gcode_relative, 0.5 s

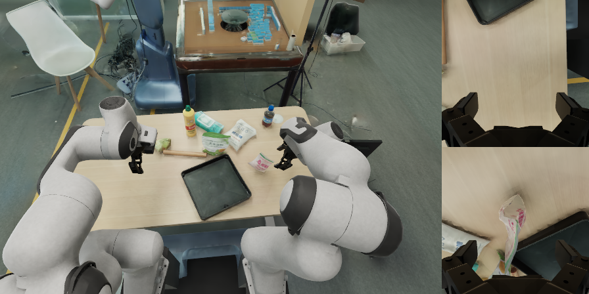R 409 -332 193, 21 40 -89, -95 28 -10, 85. L 326 244 305, 0 0 -100, -100 3 0, 85. Camera -145 -38 1111, 56 -3 -83, -2 -100 2

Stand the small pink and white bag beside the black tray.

T1 G91 G1 X0.4 Y0.3 Z0.3 A0.3 B0.4 C-0.1 S84.7
